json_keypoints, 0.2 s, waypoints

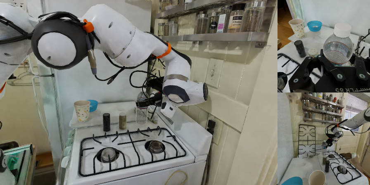R 622 116 182, -31 85 -42, 94 34 0, 63. Camera 252 -535 496, 45 83 -33, 89 -46 5
{"arm": {"points": [659.2, 13.5, 231.8, 582.7, 101.7, 181.8, 660.8, 130.2, 181.7]}}

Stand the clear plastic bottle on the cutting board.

{"arm": {"points": [661.3, 13.0, 232.1, 603.3, 107.7, 181.7, 644.0, 122.7, 181.7]}}
